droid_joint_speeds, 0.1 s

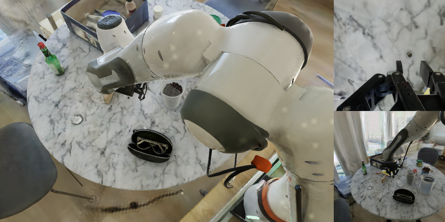R joints 26 34 -19 -107 17 138 56, 632 88 64, 0 1 -100, 86 50 0, 32. Camera 163 288 844, 34 -29 -89, -65 -76 0

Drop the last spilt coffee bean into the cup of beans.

[0.00, 0.05, 0.01, 0.00, 0.03, 0.05, -0.02, 0.63]
